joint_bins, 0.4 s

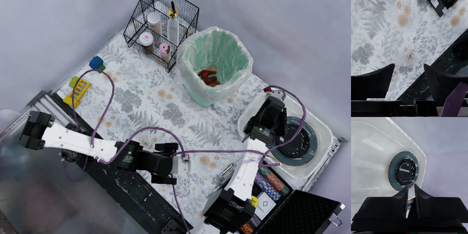R joints 12 130 114 -29 34 -35, 577 -304 154, 68 -44 -58, 22 -64 74, 17. L joints -65 95 71 -30 -7 -11, 187 -57 121, 36 -47 -81, -79 -62 1, 86. Camera 188 -95 963, 18 16 -97, 66 -75 0

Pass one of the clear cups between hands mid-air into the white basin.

128 128 128 128 128 128 51 128 129 129 127 128 128 242
